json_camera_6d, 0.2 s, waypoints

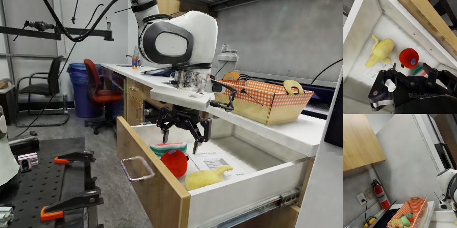R 22 97 573, -15 95 29, -89 -25 38, 89. Camera 177, 6 -96 -28
{"arm": {"position": [0.022, 0.097, 0.573], "rotation": [-0.431, 0.199, -0.880, -0.890, -0.253, 0.379], "gripper": 0.089}}

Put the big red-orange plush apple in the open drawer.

{"arm": {"position": [0.022, 0.035, 0.552], "rotation": [-0.438, 0.186, -0.879, -0.886, -0.254, 0.388], "gripper": 0.089}}
